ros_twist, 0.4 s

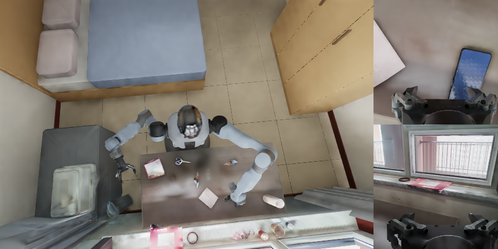R 303 -458 271, 90 34 -26, 36 -93 2, 103. L 525 300 72, 21 4 -98, -23 97 -1, 96. Camera 259 -37 1634, -24 2 -97, 10 100 0

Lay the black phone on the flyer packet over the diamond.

right_twist: {linear: {x: 0.000, y: 0.000, z: 0.000}, angular: {x: 0.00, y: 0.00, z: 0.00}}
right_gripper: {position: 0.103}
left_twist: {linear: {x: -0.016, y: 0.156, z: -0.055}, angular: {x: 0.07, y: -0.13, z: -0.40}}
left_gripper: {position: 0.096}
